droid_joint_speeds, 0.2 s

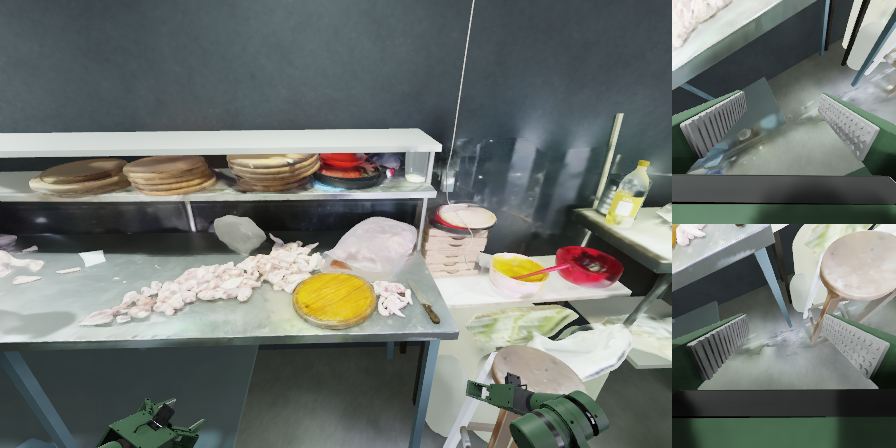R joints 111 -96 70 91 -12 -77 -140, 602 -364 43, 62 -1 -79, -26 -95 -19, 82. L joints -77 -78 118 -113 17 52 -6, 590 365 11, 74 -10 -66, -39 -87 -30, 83. Torso joints 322. Base. Head 0 26. Camera 100 1 769, 89 0 -45, 0 -100 -1

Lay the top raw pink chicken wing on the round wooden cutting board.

[0.04, -0.50, 0.01, 0.38, -0.22, -0.81, 0.56, 0.07, -0.21, 0.47, 0.61, -0.40, -0.16, 0.45, 0.63, 0.06, 0.000, 0.000, 0.000, 0.00, 0.00, 0.00]
